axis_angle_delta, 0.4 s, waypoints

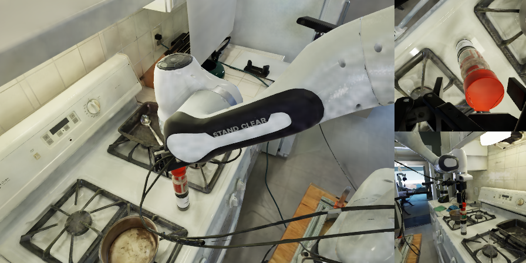R 443 87 199, 1 0 -100, 49 87 1, 83. Camera 151 396 783, 43 -56 -71, -79 -61 0

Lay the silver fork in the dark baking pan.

position: 0.6 -2.1 5.2; rotation: -0.10 0.84 0.54 1.0; gripper: 8.3
